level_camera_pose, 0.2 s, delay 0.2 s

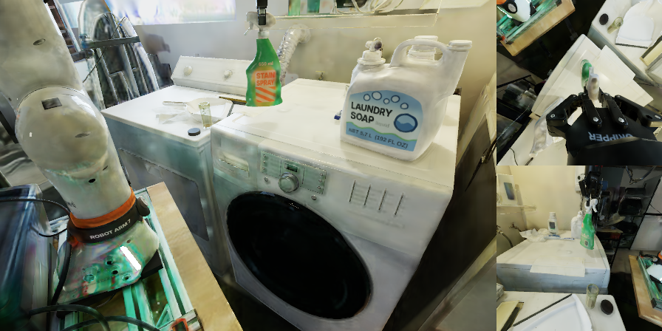R 35 42 790, -1 100 -2, -1 2 100, 27. Camera 429, -4 56 83, 100 7 0
R509510448499600498499502600027

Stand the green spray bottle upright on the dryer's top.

R492512454501600500512500599000
